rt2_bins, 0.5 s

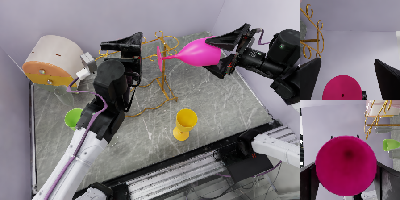R 242 -143 435, 80 60 -6, -4 -4 -100, 82. L 318 51 440, 94 -35 -1, 0 -4 100, 90. Camera -85 147 833, 49 -16 -86, -32 -95 0

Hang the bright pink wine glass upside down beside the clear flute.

0 128 129 128 129 127 127 141 127 128 128 126 129 128 0
